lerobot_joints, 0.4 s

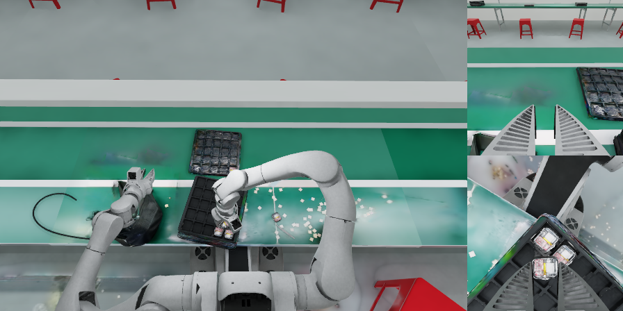R joints 30 -13 -119 -115 -4 23 55, 320 60 137, 4 3 -100, -52 86 1, 41. L joints 120 60 -37 -128 -84 46 24, 545 414 194, 82 -1 -58, -1 -100 0, 30. Camera -94 34 1341, 54 -1 -84, -1 -100 1
{"right_j1.pos": 30.3, "right_j2.pos": -12.6, "right_j3.pos": -119.0, "right_j4.pos": -114.7, "right_j5.pos": -3.6, "right_j6.pos": 23.2, "right_j7.pos": 55.0, "right_grip.pos": 34, "left_j1.pos": 119.8, "left_j2.pos": 60.3, "left_j3.pos": -37.0, "left_j4.pos": -127.5, "left_j5.pos": -83.6, "left_j6.pos": 45.6, "left_j7.pos": 24.2, "left_grip.pos": 25}

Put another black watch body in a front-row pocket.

{"right_j1.pos": 25.0, "right_j2.pos": -3.7, "right_j3.pos": -113.7, "right_j4.pos": -101.7, "right_j5.pos": -13.8, "right_j6.pos": 41.1, "right_j7.pos": 51.4, "right_grip.pos": 30, "left_j1.pos": 119.8, "left_j2.pos": 60.3, "left_j3.pos": -37.0, "left_j4.pos": -127.5, "left_j5.pos": -83.6, "left_j6.pos": 45.6, "left_j7.pos": 24.2, "left_grip.pos": 26}
